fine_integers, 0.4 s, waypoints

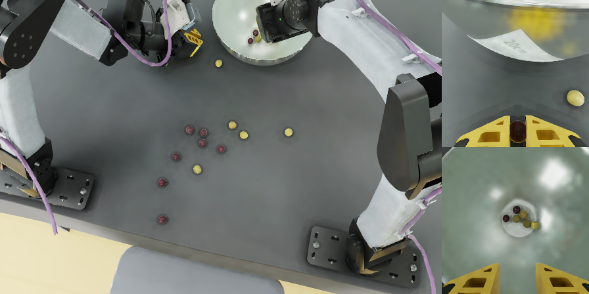R 370 -63 133, 41 27 -87, 55 -84 0, 23. L 368 93 27, 44 -75 -50, -87 -50 -1, 7. Camera -157 -78 858, 34 7 -94, 23 -97 0
37002,-6326,13343,-27810,-8325,-7381,2330,36764,9335,2702,20376,-11890,11879,720

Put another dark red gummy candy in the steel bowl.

30175,-8909,15264,-26997,-8801,-8311,2412,38066,10893,11993,22523,-10095,12061,234
